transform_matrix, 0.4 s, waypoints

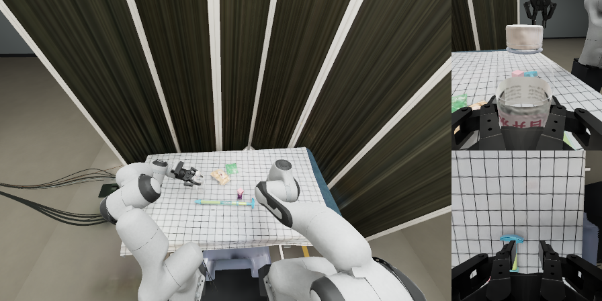R 365 -192 221, 0 1 -100, -100 2 0, 31. L 513 221 154, -21 -95 -21, -98 22 0, 49. Camera -53 49 1141, 64 0 -77, 1 -100 0
right matrix: -0.015 -1.000 -0.001 0.365 -1.000 0.015 0.007 -0.192 -0.007 0.001 -1.000 0.221; gripper: 0.031
left matrix: -0.045 -0.976 -0.215 0.513 -0.203 0.219 -0.954 0.221 0.978 0.000 -0.208 0.154; gripper: 0.049

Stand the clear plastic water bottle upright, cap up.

right matrix: -0.015 -1.000 0.000 0.365 -1.000 0.015 0.008 -0.192 -0.008 0.001 -1.000 0.221
left matrix: -0.045 -0.976 -0.213 0.514 -0.203 0.218 -0.955 0.221 0.978 0.000 -0.208 0.142; gripper: 0.009
